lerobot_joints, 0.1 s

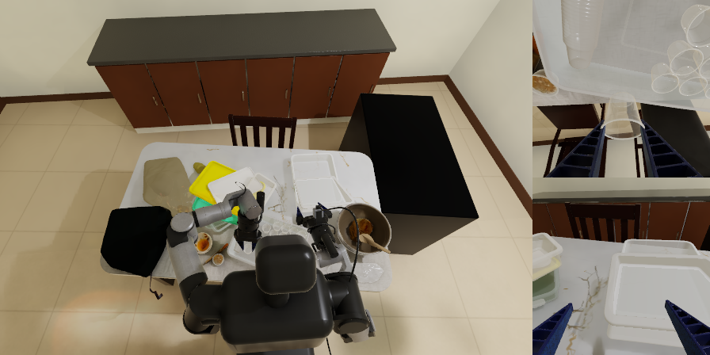R joints 11 -19 6 -136 -10 39 -80, 438 -210 173, 96 16 -25, 16 -99 -2, 103. L joints -85 44 -73 -95 104 95 29, 262 93 129, -35 6 -93, -17 -98 0, 40. Camera -88 31 1330, 52 -4 -85, -7 -100 0
{"right_j1.pos": 10.7, "right_j2.pos": -19.3, "right_j3.pos": 5.9, "right_j4.pos": -135.5, "right_j5.pos": -9.7, "right_j6.pos": 39.0, "right_j7.pos": -80.3, "right_grip.pos": 100, "left_j1.pos": -84.6, "left_j2.pos": 43.9, "left_j3.pos": -72.7, "left_j4.pos": -95.0, "left_j5.pos": 103.8, "left_j6.pos": 94.8, "left_j7.pos": 29.1, "left_grip.pos": 39}

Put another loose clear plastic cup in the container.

{"right_j1.pos": 10.7, "right_j2.pos": -19.3, "right_j3.pos": 5.9, "right_j4.pos": -135.5, "right_j5.pos": -9.7, "right_j6.pos": 39.0, "right_j7.pos": -80.3, "right_grip.pos": 100, "left_j1.pos": -84.5, "left_j2.pos": 44.0, "left_j3.pos": -73.0, "left_j4.pos": -94.9, "left_j5.pos": 103.7, "left_j6.pos": 94.7, "left_j7.pos": 29.0, "left_grip.pos": 37}
